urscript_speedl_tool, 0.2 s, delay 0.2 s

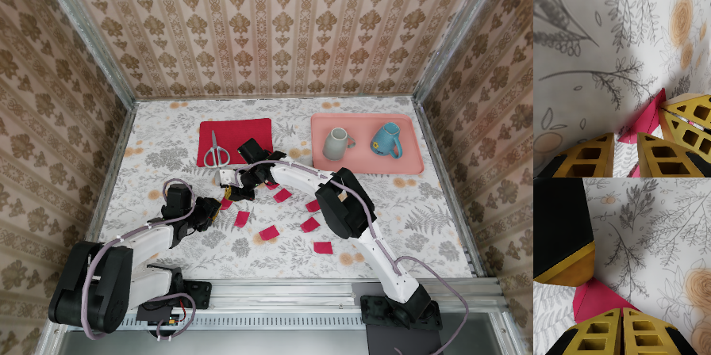R -145 834 412, -73 66 -17, -23 1 97, 0. L -180 835 366, 42 74 53, 45 -68 58, 14. Camera 851, -2 87 50, 100 2 0

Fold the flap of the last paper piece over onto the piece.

speedl(in_tool([0.001, 0.000, -0.004, 0.00, 0.00, 0.00]), a=5) # right
rq_move(255) # right
speedl(in_tool([-0.002, 0.014, -0.012, 0.02, 0.03, -0.01]), a=5) # left
rq_move(214) # left
